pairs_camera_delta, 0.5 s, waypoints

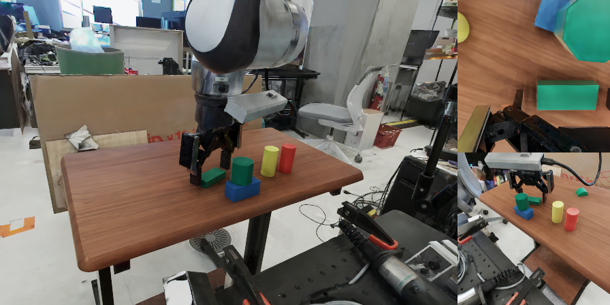R -35 47 542, -8 91 40, -58 28 -76, 83. Camera 273, 9 -91 -40

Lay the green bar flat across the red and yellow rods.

position x=+1 y=-2 z=-2 rotation rx=+0.1 ry=+0.0 rz=+0.0 grip=+1
